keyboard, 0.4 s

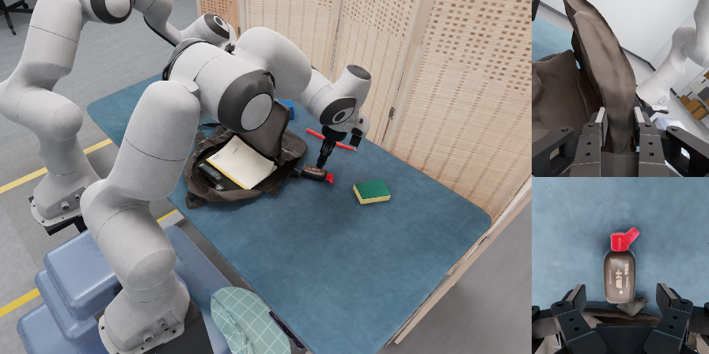R 183 845 868, -16 98 6, -37 -1 -93, 70. L -120 735 1032, 10 22 -97, -78 -58 -22, 25. Camera 942, 0 73 68, 100 0 0

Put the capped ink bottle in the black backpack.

R> a7 f28 w4 e1 L> x25
